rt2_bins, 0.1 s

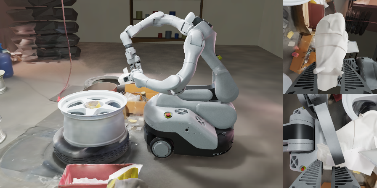R 410 -141 517, -36 22 -91, 93 -5 -38, 31. L 437 -110 523, 20 -93 -29, 36 -21 91, 80. Camera 109 1775 1073, 14 -93 -34, -99 -15 0

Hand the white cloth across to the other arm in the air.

0 127 127 126 128 128 128 198 127 128 127 129 128 128 102
